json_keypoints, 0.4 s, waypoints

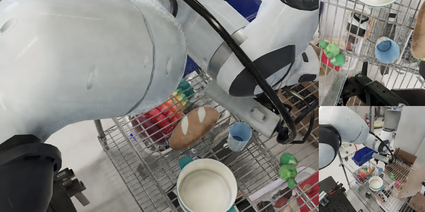R 735 53 112, -2 -1 -100, -35 94 -1, 82. Camera 388 -187 825, 25 43 -87, 87 -49 0
{"arm": {"points": [736.4, 54.3, 232.1, 752.3, 4.9, 112.4, 716.8, 101.0, 111.8]}}

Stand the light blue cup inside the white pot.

{"arm": {"points": [727.1, 48.7, 182.1, 745.0, -0.4, 62.4, 709.2, 96.3, 61.8]}}
